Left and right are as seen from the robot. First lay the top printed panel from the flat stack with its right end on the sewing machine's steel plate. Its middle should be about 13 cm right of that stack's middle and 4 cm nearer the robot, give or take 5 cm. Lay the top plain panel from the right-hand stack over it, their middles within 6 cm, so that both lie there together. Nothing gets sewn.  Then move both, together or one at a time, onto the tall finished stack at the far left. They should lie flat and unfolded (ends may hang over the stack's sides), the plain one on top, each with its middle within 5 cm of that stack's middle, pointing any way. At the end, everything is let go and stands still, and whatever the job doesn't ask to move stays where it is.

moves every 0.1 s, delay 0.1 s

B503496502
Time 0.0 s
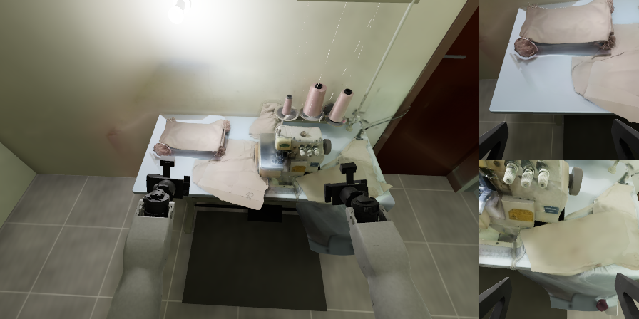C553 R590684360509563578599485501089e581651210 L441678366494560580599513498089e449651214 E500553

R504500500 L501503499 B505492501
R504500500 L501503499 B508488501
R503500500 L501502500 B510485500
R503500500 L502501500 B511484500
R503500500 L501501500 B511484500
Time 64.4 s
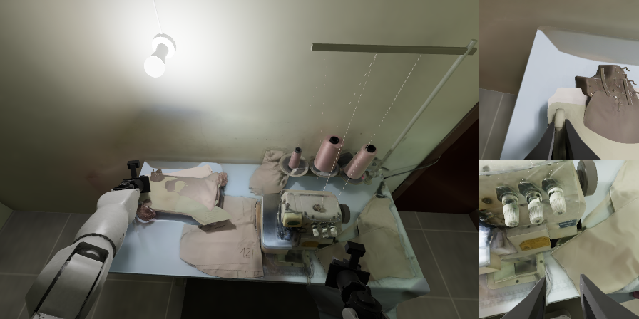C553 R579695295516571569597501476029e591636154 L397729390493571570599499512009e428630265 E500553

L500499502
L501498502
L501498502
hold
L500499500500500500537
L500500500500500500537
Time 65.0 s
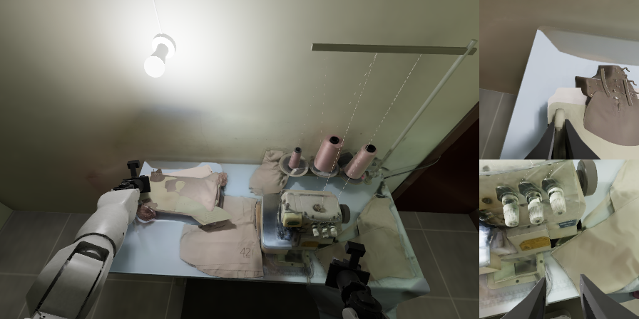C553 R579695295516571569597501476029e591636154 L397729390493571571599499512013e428630265 E500553

L500500500500500500528
L499500500500499500508
hold
hold
hold
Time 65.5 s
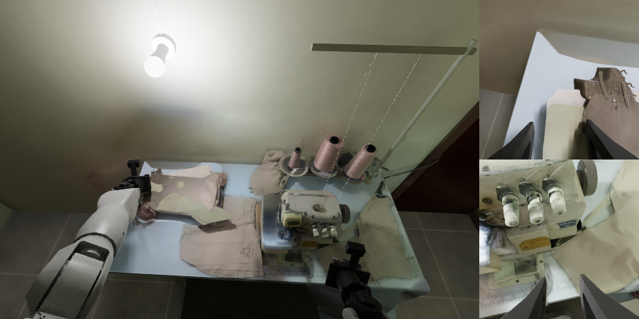C553 R579695295516571569597501476029e591636154 L397728391493570571599499512044e427630264 E500553

L500494498
L500488496
L499479489
L493483487
L492477483
L493472477
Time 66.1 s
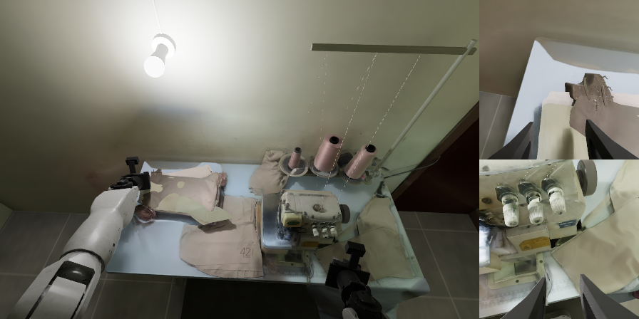C553 R579695295516571569597501476029e591636154 L398720388493570571599498512044e421633254 E500553

L498475483
L494476477
L495485481
L501476478
L496484483
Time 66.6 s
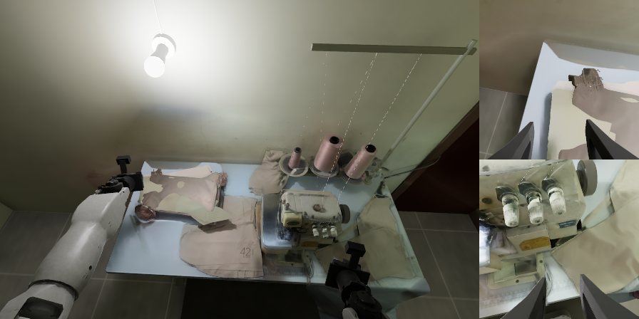C553 R579695295516571569597501476029e591636154 L397707380492570571599498513044e410634238 E500553

L499475477
L495471472
L499465469
L497477475e489497472
L499488482e495499481
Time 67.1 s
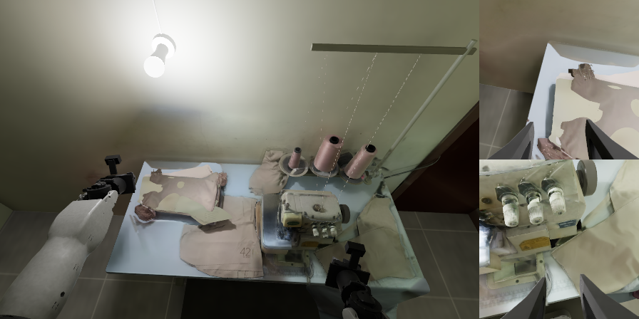C553 R579695295516571569597501476029e591636154 L397692369493569572599498513044e403633224 E500553

L502498490
L503501496
hold
hold
hold
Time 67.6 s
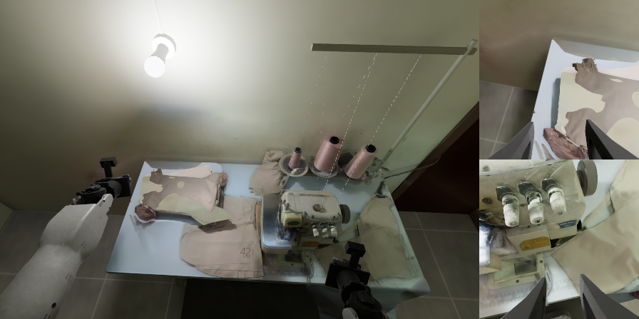C553 R579695295516571569597501476029e591636154 L396691365492570571599498513044e401633219 E500553

hold
hold
hold
hold
hold
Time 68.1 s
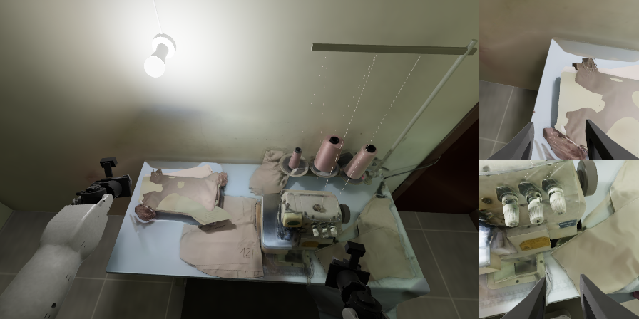C553 R579695295516571569597501476029e591636154 L396691365492570571599498513044e401633219 E500553

hold
hold
hold
hold
hold
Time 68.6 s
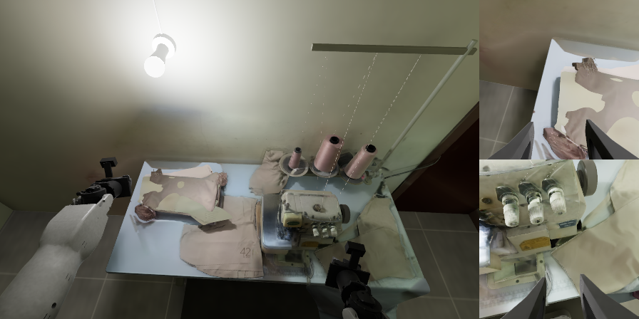C553 R579695295516571569597501476029e591636154 L396691365492570571599499513044e401633219 E500553

done
